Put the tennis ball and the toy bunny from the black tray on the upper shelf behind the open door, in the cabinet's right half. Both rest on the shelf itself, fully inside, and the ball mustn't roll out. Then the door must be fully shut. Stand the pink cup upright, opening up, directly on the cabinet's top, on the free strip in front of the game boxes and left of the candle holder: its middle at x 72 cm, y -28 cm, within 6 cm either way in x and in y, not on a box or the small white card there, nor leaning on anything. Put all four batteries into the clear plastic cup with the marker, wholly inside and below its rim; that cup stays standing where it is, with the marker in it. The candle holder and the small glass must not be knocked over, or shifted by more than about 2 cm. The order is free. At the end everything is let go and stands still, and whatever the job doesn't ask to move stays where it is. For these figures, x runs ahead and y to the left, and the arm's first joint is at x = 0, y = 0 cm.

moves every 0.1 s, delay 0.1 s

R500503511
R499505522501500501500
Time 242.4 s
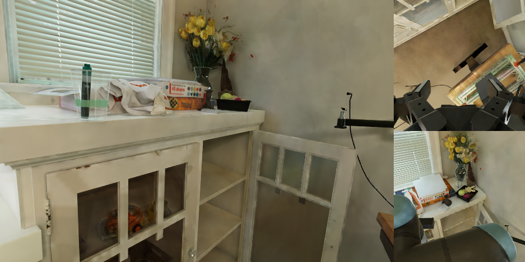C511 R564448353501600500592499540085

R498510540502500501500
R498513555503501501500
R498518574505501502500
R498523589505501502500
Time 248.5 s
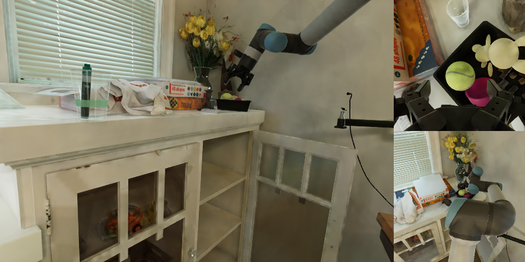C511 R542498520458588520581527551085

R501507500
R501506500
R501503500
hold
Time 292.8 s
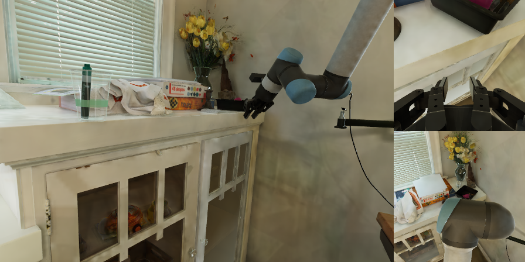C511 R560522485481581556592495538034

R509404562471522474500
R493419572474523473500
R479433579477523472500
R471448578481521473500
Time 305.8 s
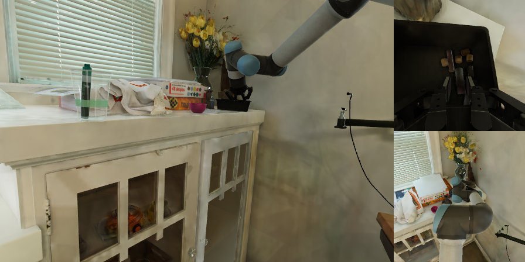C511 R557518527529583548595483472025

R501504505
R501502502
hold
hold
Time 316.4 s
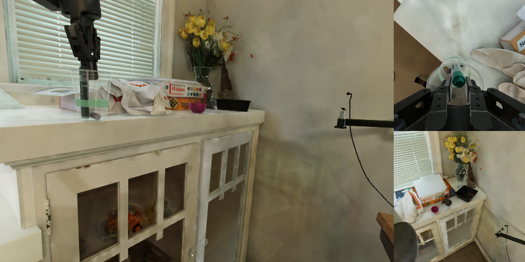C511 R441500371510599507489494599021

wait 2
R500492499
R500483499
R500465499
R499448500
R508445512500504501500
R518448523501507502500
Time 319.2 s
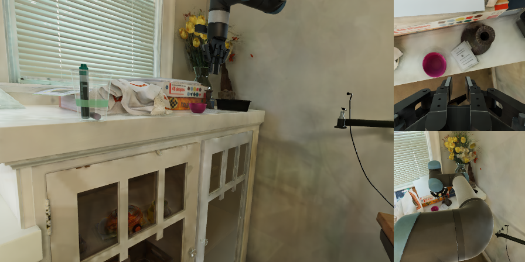C511 R519485468498600508580497559021

R568517594506540505500
R567520595507543505500
R565522595507545504500
R564524595508547504500
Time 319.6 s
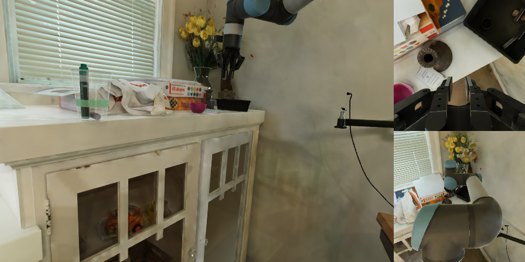C511 R535489491498599514596498529021

R558528587507542503500
R553533579506537503500
R541538562504527502500
R531542547503518501500
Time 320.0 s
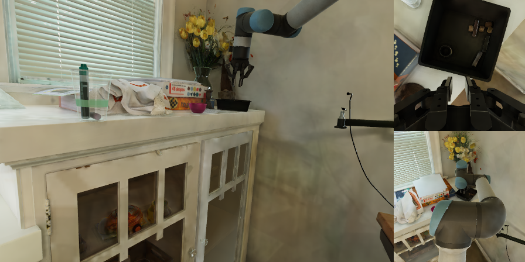C511 R549496511501598519600500496021

R521538532502510501500
R514532521501505500500
R508523512
R505515507
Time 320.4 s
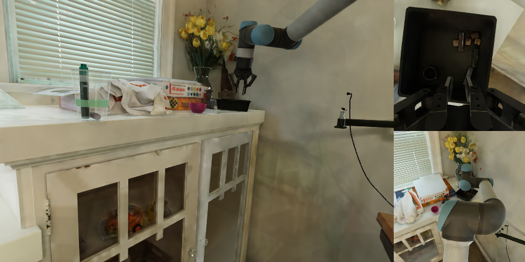C511 R554504518502598521599501488021

R503509504
R501505502
R501503501
R500502501
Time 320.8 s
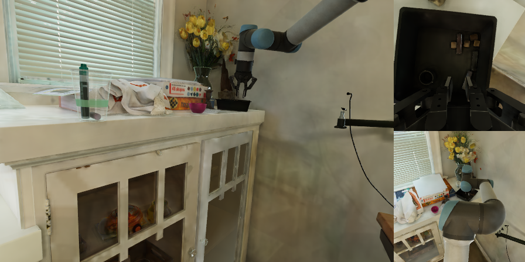C511 R554506519502598521599501487021

hold
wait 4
R501503506
R502507512499499500500
R504514523498498501500
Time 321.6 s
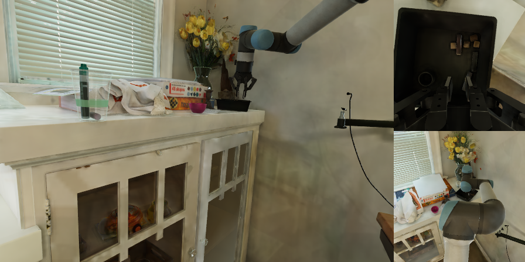C511 R554507520502598521599500487021

R506520531497496501500
R505527531497496501500
R505532528497497501500
R503532521498498501500
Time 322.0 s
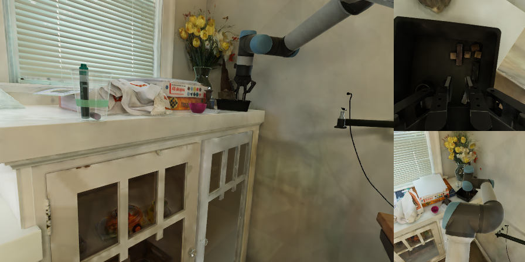C511 R556511527501598519599501490021

R502531514
R502525511
R501520510
R501513507
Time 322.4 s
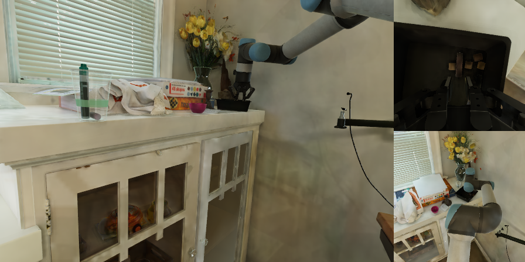C511 R556518531501598518600501490021

R501508505
R500504502
R500502501
hold
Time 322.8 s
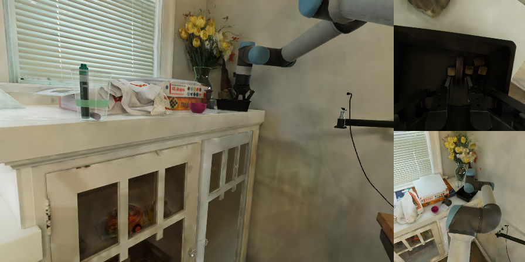C511 R556520532500598518600501490021

hold
hold
hold
hold
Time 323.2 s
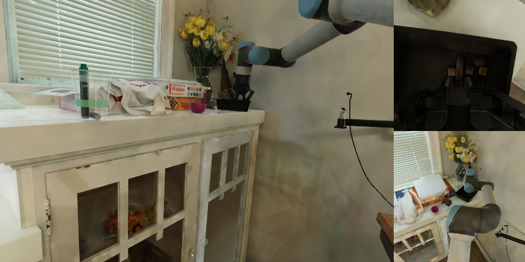C511 R556520532500598518600501491021

R500501500
hold
R500501500500500500479
R500501500500500500479
R500501500500500500479
hold
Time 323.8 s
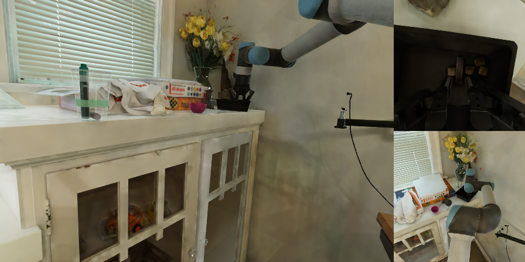C511 R556520532500598518600501491017

R500500500500500500487
R500500500500500500490
R500500500500500500490
R500500500500500500490
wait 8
R500492499
R499484499
R497465499
R496447498
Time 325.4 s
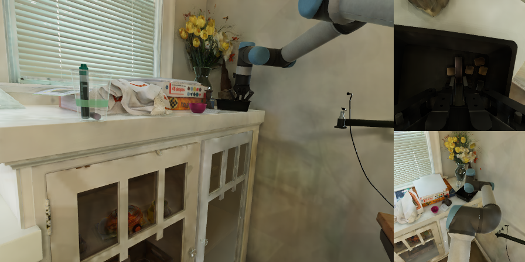C511 R556520532500599517600501491010

R489436487500497500490
R482431475499494499490
R471437453497489499490
R463445434495485499490
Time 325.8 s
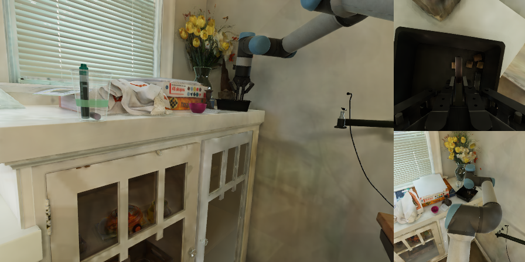C511 R554507529500599516600501493010

R457452419494482499490
R453458409493480499490
R451461404493478499490
R450463401493478499490
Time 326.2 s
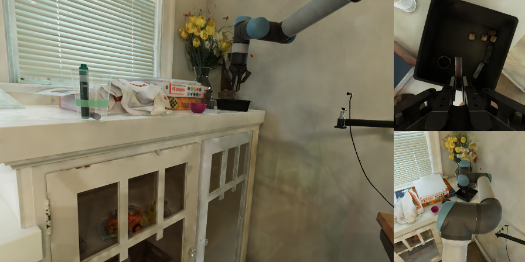C511 R543497510499599511600500508010

R449465401493478499490
R448466401493478499490
R446469401493479498490
R444472402493480498490
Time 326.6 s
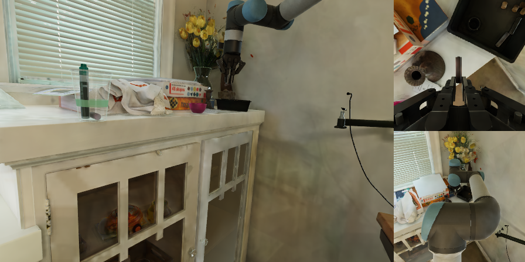C511 R531490487499600504597500526010

R442476402494481497490
R440479403494482497490
R438482404495482497490
R436484405495483497490
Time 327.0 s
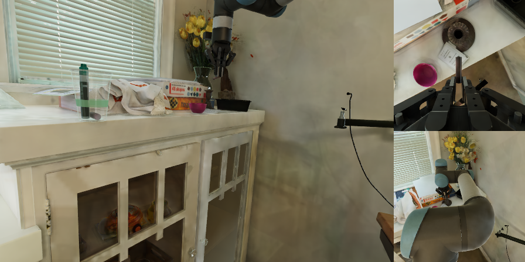C511 R517486464501600498591500541010

R435486406496483497490
R435487406496484497490
R435488406496484497490
R435488406496484497490
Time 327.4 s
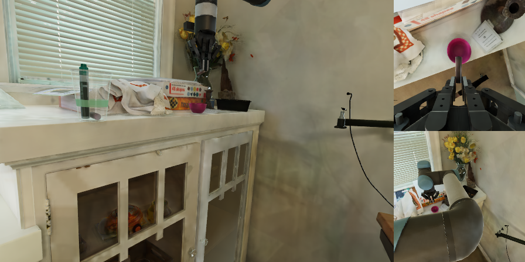C511 R501484442504600495585499553010

R434488407496485497490
R434487407496485497490
R433489407496485496490
R434490407496485496490
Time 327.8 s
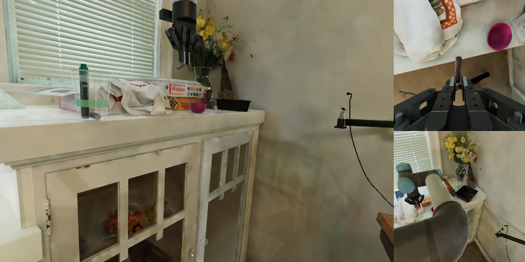C511 R485482420508599492577499564010

R434491407496484496490
R434492407495484496490
R434493408495485497490
R435495409496486497490
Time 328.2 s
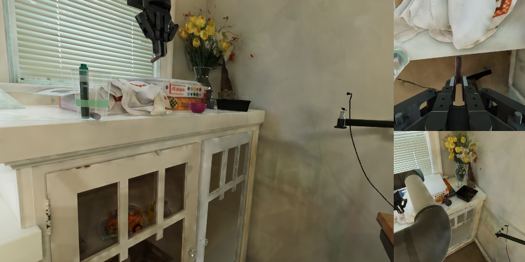C511 R469480399512599490568499573010

R440501416497489497490
R444506423498491498490
R453510435498494499490
R460513445499497499490
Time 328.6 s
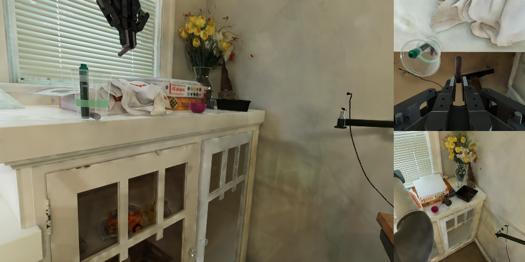C511 R455481380515598488561500579010

R470512459
R477510469
R485506480
R491503487
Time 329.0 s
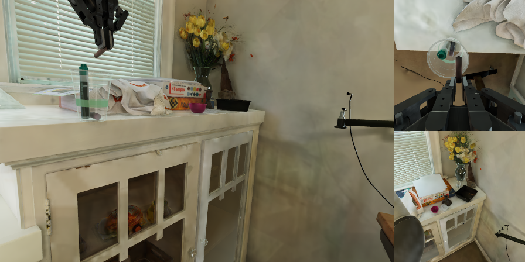C511 R448483371516598488560500580010

R495501492
R498500495
R499499497
R499499498
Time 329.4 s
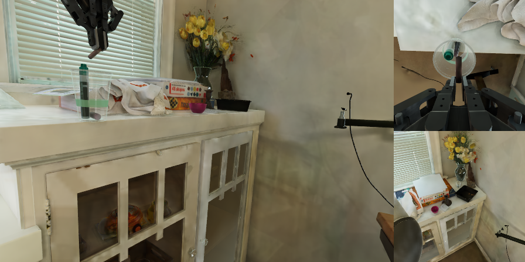C511 R447484369516598488560500580010

R499499498
hold
hold
hold
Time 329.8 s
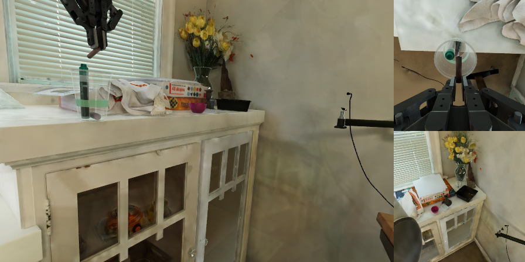C511 R446484369516598488560500580010

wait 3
R499506503
R497512506500502500490
R497521506
R497528506
R498532504
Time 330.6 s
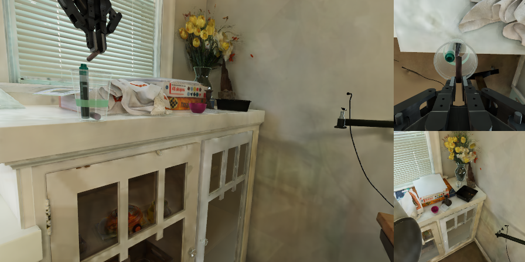C511 R446487369516598488561500579010

R499534502
R499532500
R500530498
R500528496
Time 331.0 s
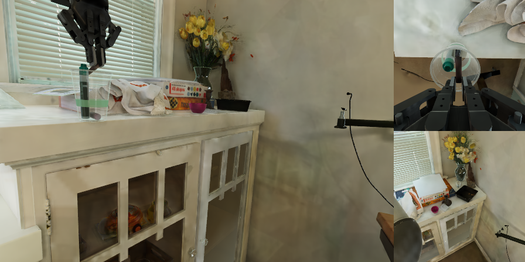C511 R445494369516598488562500579010

R500527495
R500524495
R500521495
R500516496
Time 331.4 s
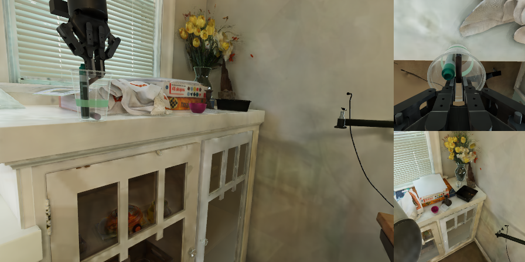C511 R445500368516598488562500579010

R500511498
R500507499500501499514
R500504499500501499508
R500503499500501499508
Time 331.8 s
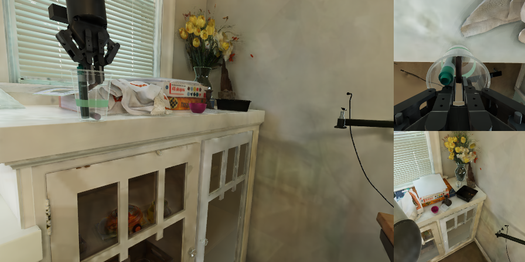C511 R445502368516598488562500579010

R500502500500500500508
R500501500500500500505
hold
hold
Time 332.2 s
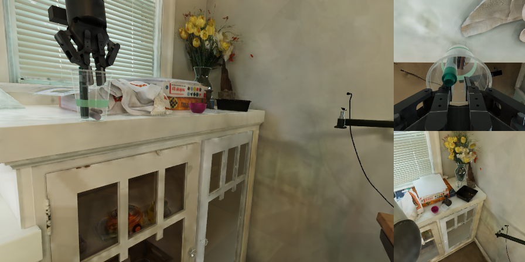C511 R445503368516598488562500578018

hold
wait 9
R499490501
R499481501
R497462502
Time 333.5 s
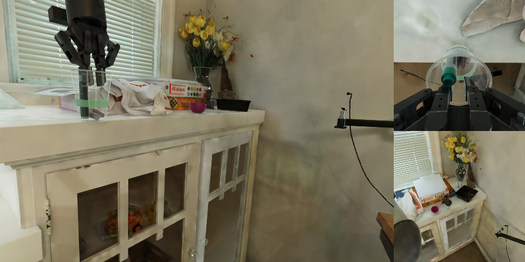C511 R445503368516598488562500578017

R496446504
R501439512501502501500
R506437519501503501500
R522452538503507502500
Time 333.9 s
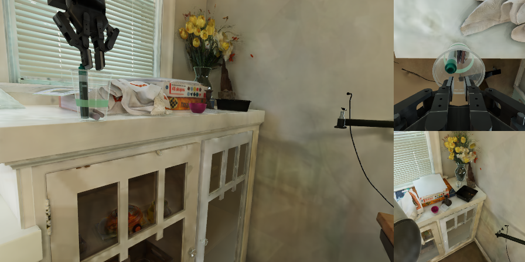C511 R444493369516598487562499578017

R536465554505511503500
R550478570507515503500
R560487581508517504500
R566493587509519504500
